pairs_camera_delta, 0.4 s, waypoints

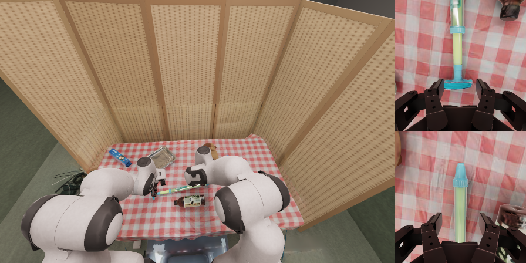R 22 327 1088, -4 70 71, 22 70 -68, 56. L -269 374 1032, -2 69 72, 22 71 -67, 50. Camera 1097, 3 -69 -72

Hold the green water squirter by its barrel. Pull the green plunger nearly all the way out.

R: position x=-2 y=+3 z=+5 rotation rx=+0.1 ry=+0.4 rz=-0.1 | L: position x=+1 y=+2 z=+5 rotation rx=-0.1 ry=-0.2 rz=+0.2 grip=-1
